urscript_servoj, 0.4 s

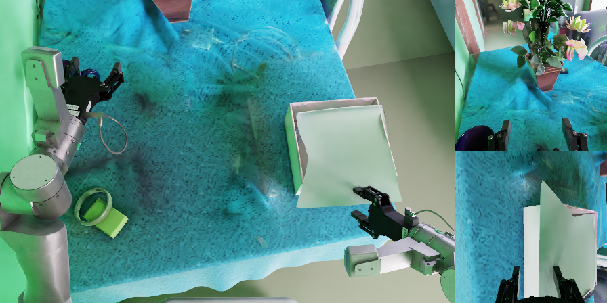R joints 92 97 -129 -125 -6 6 11, 368 -260 85, 62 40 -67, 72 6 70, 46. L joints -11 11 0 -117 -10 53 -3, 573 240 258, 96 -12 -26, -13 -99 -2, 70. Camera 155 -1 860, 39 0 -92, 0 -100 0
servoj([1.6039, 1.6923, -2.2557, -2.1864, -0.1128, 0.0997, 0.2001]) # right
rq_move(87) # right
servoj([-0.1878, 0.1966, 0.0085, -2.0493, -0.1774, 0.9221, -0.0525]) # left
rq_move(0) # left

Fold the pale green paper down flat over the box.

servoj([1.7703, 1.7426, -1.9874, -2.2608, 0.1268, 0.1665, 0.7331]) # right
rq_move(37) # right
